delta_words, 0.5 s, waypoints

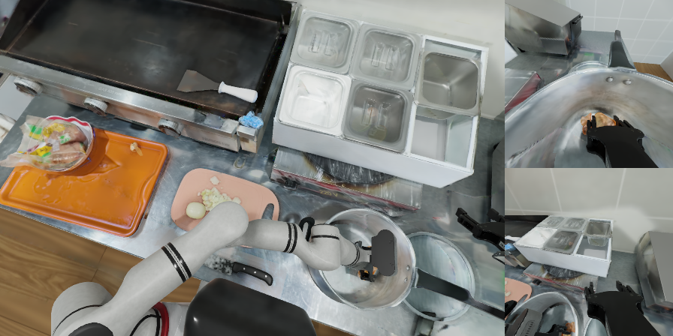R 487 591 119, 1 67 74, 100 0 -2, 62. L 345 838 21, 60 79 -11, -18 0 -98, 48. Camera 901, 0 93 36, 100 0 0

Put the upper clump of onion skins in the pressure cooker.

R right 1 tipaway 0 open 1 L left 1 down 14 near 3 tipaway 0 close 7
